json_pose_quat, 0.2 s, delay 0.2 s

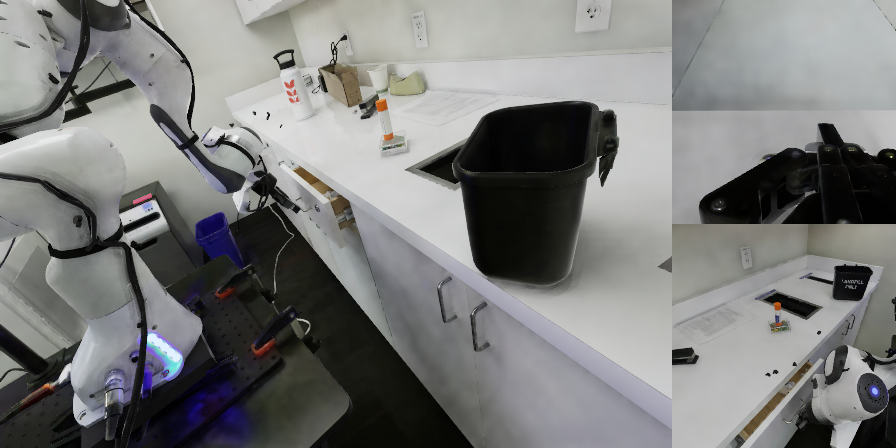R 460 326 -134, 41 -11 -91, 24 97 -1, 0. Camera 117 -573 337, 39 76 -52, 76 -59 -29
{"arm": {"position": [0.460, 0.326, -0.134], "rotation": [0.215, 0.118, 0.969, -0.033], "gripper": 0.000}}

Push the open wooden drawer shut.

{"arm": {"position": [0.514, 0.318, -0.139], "rotation": [0.244, 0.108, 0.963, -0.029]}}
